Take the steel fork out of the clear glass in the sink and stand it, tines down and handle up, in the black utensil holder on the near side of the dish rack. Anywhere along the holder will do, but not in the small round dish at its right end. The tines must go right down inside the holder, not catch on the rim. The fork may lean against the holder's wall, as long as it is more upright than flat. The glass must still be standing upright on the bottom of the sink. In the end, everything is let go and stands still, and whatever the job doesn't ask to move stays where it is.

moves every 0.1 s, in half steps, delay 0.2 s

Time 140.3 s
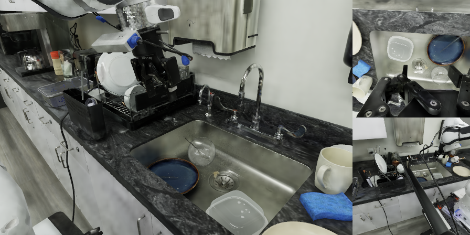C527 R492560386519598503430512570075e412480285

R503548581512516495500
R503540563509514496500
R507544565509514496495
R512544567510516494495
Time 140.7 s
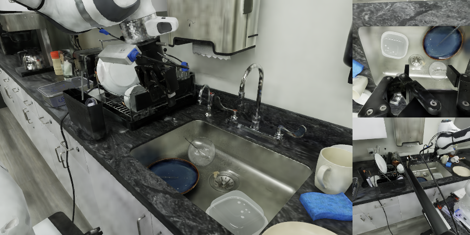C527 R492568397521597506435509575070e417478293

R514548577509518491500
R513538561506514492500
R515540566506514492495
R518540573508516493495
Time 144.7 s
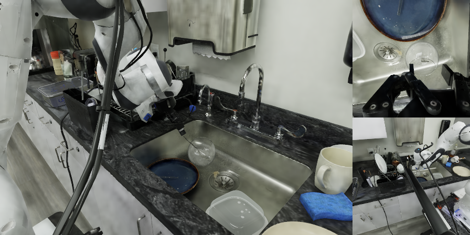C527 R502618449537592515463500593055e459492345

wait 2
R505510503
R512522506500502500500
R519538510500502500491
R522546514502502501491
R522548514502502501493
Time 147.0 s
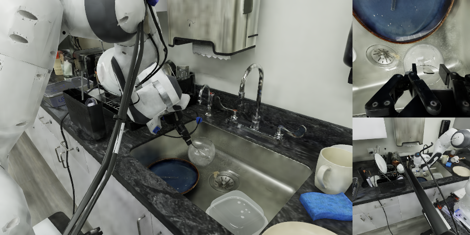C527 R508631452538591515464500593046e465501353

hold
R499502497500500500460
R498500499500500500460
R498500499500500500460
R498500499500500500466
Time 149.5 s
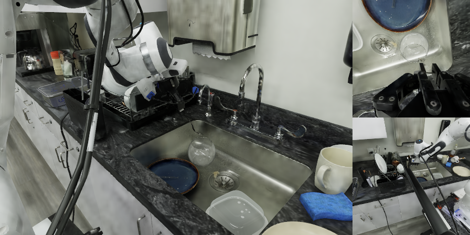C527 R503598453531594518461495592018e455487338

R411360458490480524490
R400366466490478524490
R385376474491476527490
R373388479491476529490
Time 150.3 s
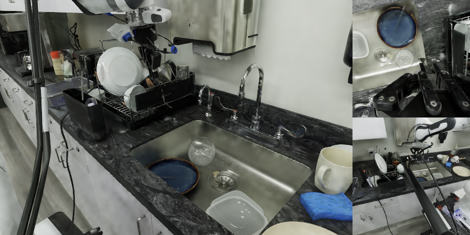C527 R478560446508599515449492586018e437478323

R412462495494482520490
R408458495495482522490
R396452495494480524490
R412458495496484521490
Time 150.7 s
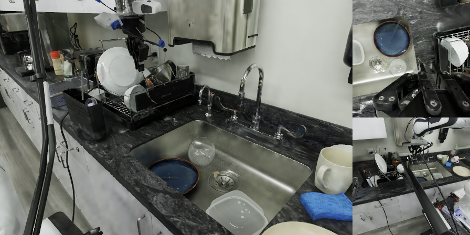C527 R467554446500599513445489583018e435478322

R410456496496484521490
R403456496496482521490
R392452495495480522490
R409458497497482519490
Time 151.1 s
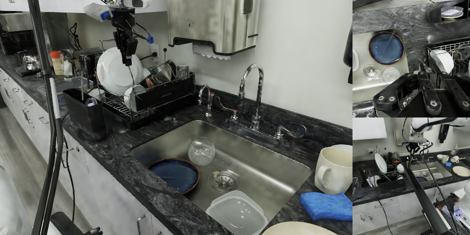C527 R456549447492599511442486580018e435478322

R406462503497484519490
R403464508496484521490
R392464513495484522490
R408470513496486521490
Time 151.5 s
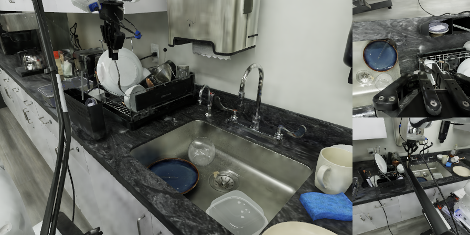C527 R444543447485598509438483577018e434478323

R406476521496488521490
R402478528494488520490
R394480535493488521490
R408482529494490520490
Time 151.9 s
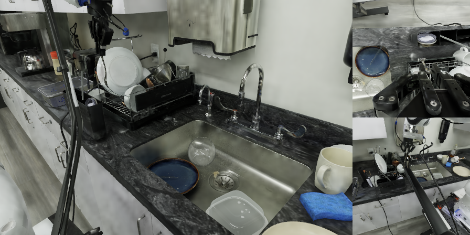C527 R434541450480598508436481574018e434479325

R412486535495492518490
R412488540494492515490
R403490547495492513490
R421492538494492511490
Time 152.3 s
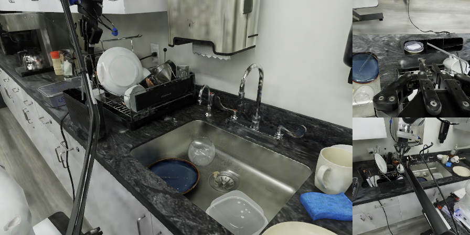C527 R422540455475596507435478572018e436480330

R424494542495494509490
R426496547496494507490
R419498552495496504490
R428498543495496504490
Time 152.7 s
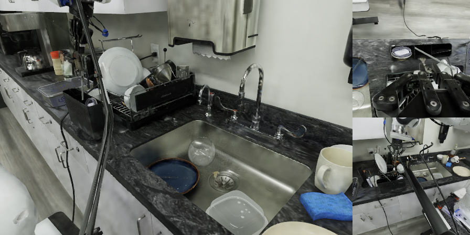C527 R412540461472596506434476572018e439483338

R433498542496496507490
R442496537496496507490
R448494534496496507490
R454492528497496505490
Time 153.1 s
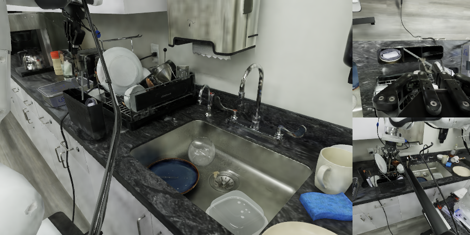C527 R403542468472596506434476571018e439488346

R461492518495496504490
R466490514495496504490
R470490509495496504490
R473490508495496504490
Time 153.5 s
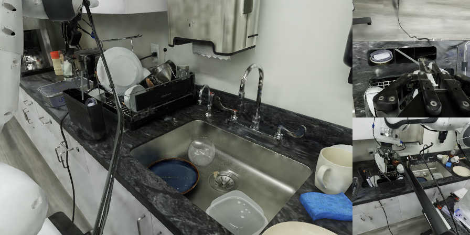C527 R397543473471596506434476571018e439491351

R474492507495496504490
R475492505496496503490
R475492505496496503490
R479490501496496503490
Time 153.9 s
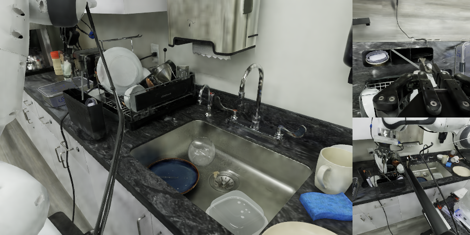C527 R395543475471595506434475571018e438494354

R485490499496496503490
R491490495496496503490
R492490494496496503490
R493490492495496502490
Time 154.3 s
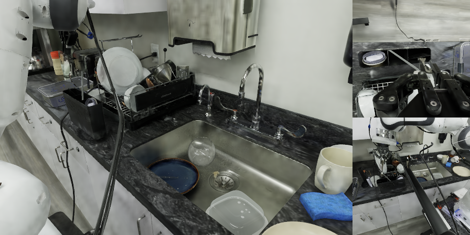C527 R393543477471595506434475571018e438495356

R491490491495496502490
R492490494
R495494497
R496498498
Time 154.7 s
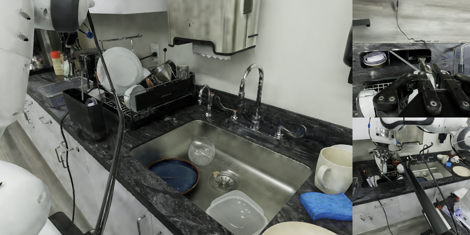C527 R392543476470595504434476571018e438496357

hold
hold
hold
hold
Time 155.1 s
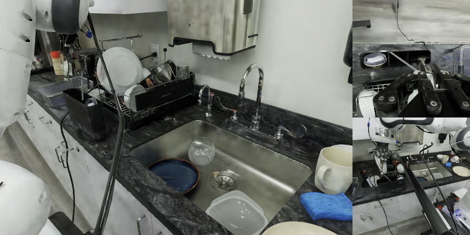C527 R392542476470595503433476571018e437496358

hold
R499508493
R499518488
R498536486
R498552483498500499490
R495570493494498495490
R490580502489498490490
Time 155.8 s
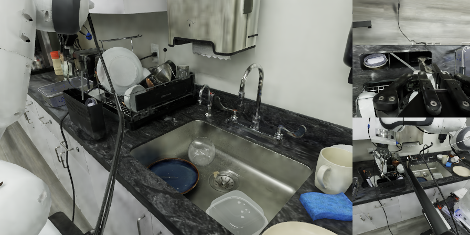C527 R391545475470595502433477571018e437496358

R493566510494498490490
R488566514492498489490
R491556518491498491490
R492550520491500491490
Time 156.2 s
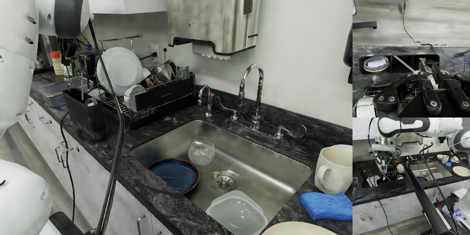C527 R390556475474597497431484570018e437499360

R492542520490500493490
R494536520494500495490
R496528516496500495490
R500522513
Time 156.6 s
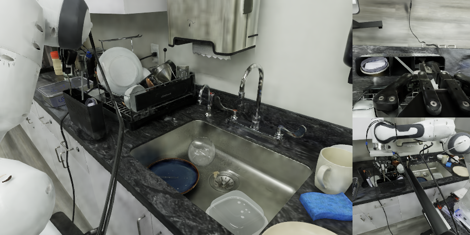C527 R388564476479597492429490570018e434504366

R501516512497502496490
R501512507
R501514507
R501516507499500497490
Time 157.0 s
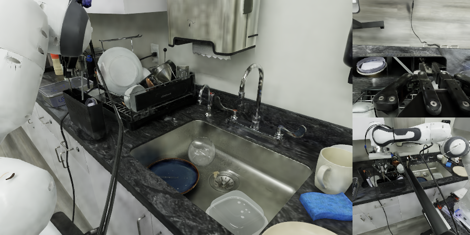C527 R387567477480597490429493570018e433508369

R502514505
R502508505
R503504504
R503500504
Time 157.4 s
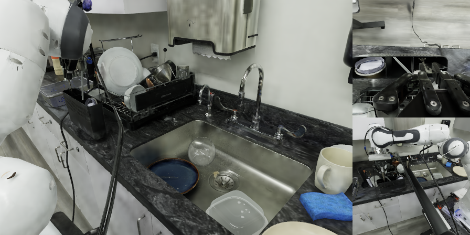C527 R387570478481597489429494570018e432509370

R505500503
R505500503
hold
hold
hold
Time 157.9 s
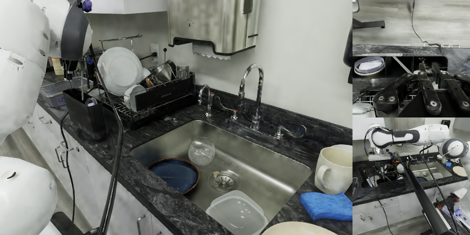C527 R387570478481598489429494570018e432510370

hold
R500500500498500499526
R500500500498500499526
R499500502500500500526
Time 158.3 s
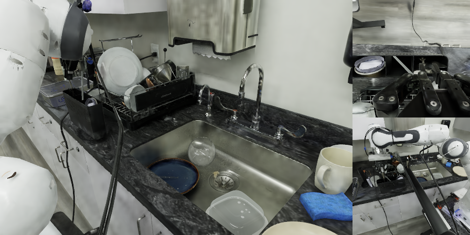C527 R388570478481598489429494570018e432510370

R499500502500502500518
R500500500500502500510
hold
hold
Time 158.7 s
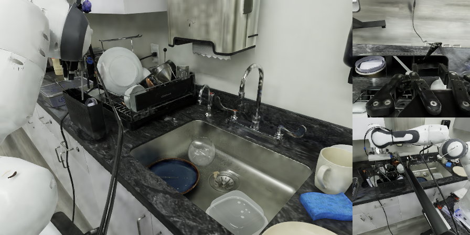C527 R388570478482598489429495570044e431510371

hold
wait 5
R505484496500500500540
R510468489500500500540
R521438482500500500540
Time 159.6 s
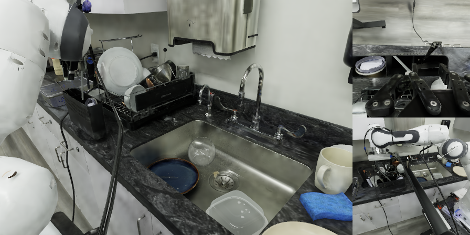C527 R388570478482598489429495571045e431510370

R531412471500498500533
R536398465500498500525
R536396462499498502517
R521426468498496504508
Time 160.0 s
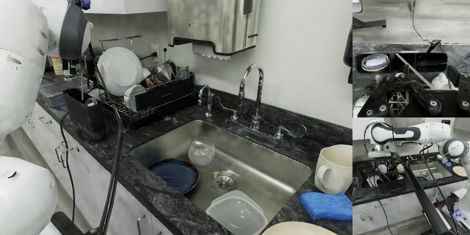C527 R390563478483598490430495571076e431509369

R509458475497496505500
R499484484497494505500
R496498487496494507500
R496498487496494507500
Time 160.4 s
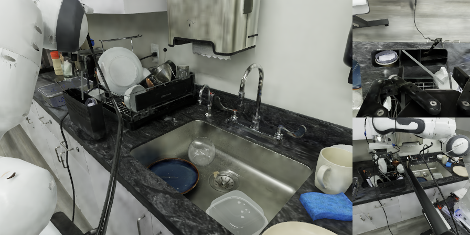C527 R394552475484598491431495572088e432506367

R497498489496494507500
R498498490497496505500
R499498493
R500500496
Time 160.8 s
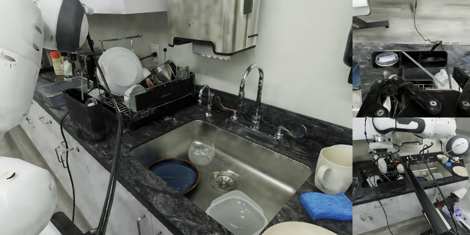C527 R394552474482598490430495571088e432505367

R500500496
hold
hold
hold
